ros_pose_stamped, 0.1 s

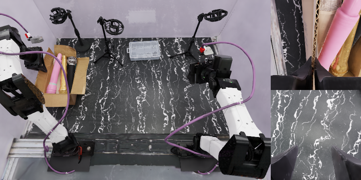R 331 -295 171, 78 21 -59, 25 -97 -1, 59. L 351 461 187, 36 -9 -93, 3 -99 10, 3. Camera -131 -17 834, 49 2 -87, 1 -100 -2
right_pose: {position: {x: 0.3311, y: -0.2951, z: 0.1707}, orientation: {x: -0.885, y: -0.112, z: -0.448, w: 0.061}}
right_gripper: {position: 0.0593}
left_pose: {position: {x: 0.3514, y: 0.4608, z: 0.1870}, orientation: {x: 0.982, y: 0.024, z: 0.183, w: 0.049}}
left_gripper: {position: 0.0030}

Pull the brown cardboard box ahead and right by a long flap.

right_pose: {position: {x: 0.3311, y: -0.2951, z: 0.1708}, orientation: {x: -0.885, y: -0.113, z: -0.448, w: 0.062}}
right_gripper: {position: 0.0597}
left_pose: {position: {x: 0.3677, y: 0.4451, z: 0.1766}, orientation: {x: 0.979, y: 0.027, z: 0.180, w: 0.088}}
left_gripper: {position: 0.0000}
